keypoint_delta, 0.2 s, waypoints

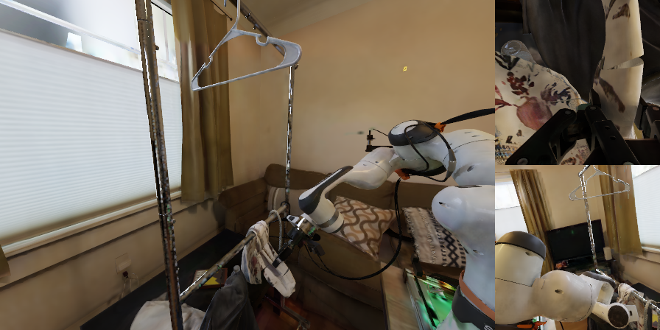R 114 514 560, -70 64 -31, -13 -55 -83, 34. Camera 801, 0 18 98, 100 0 0

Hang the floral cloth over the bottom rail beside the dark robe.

R500500500497481472505518528
